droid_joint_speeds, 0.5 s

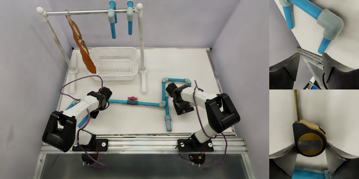R joints 27 92 48 -54 26 108, 221 -244 23, 8 -45 -89, -98 -19 1, 54. L joints -23 75 38 -56 -40 -2, 173 351 79, 21 60 -77, -28 -72 -64, 45. Camera -164 49 967, 49 0 -87, 0 -100 0

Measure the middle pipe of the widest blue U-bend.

[0.06, -0.40, 0.26, -0.43, 0.04, -0.49, 0.65, 0.42, 0.11, 0.21, 0.08, 0.22, -0.21, 0.34]
